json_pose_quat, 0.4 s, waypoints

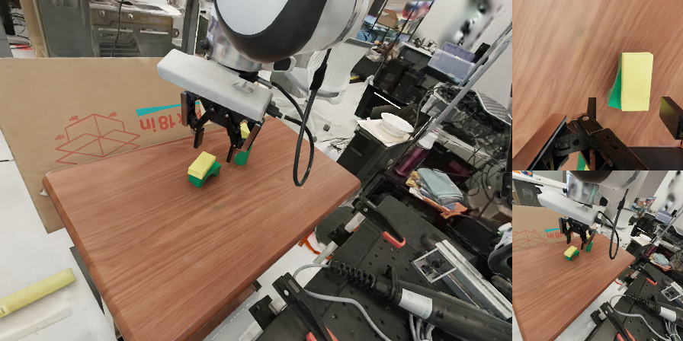R 602 83 69, 0 0 -100, 86 51 0, 63. Camera 325 339 358, 43 -65 -63, -64 -71 29
{"arm": {"position": [0.602, 0.083, 0.069], "rotation": [0.002, 0.493, 0.870, -0.002], "gripper": 0.063}}

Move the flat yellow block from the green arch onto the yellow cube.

{"arm": {"position": [0.608, 0.093, 0.048], "rotation": [-0.004, 0.489, 0.872, -0.002]}}
